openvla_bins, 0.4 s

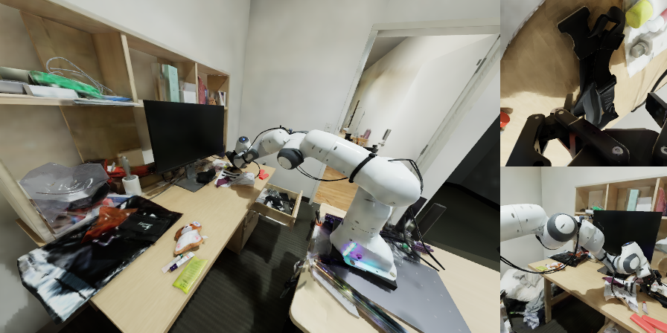R -115 -26 1231, -21 45 87, -57 -78 26, 88. Camera 554, 12 -90 -42

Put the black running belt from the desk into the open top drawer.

127 136 132 128 127 128 255
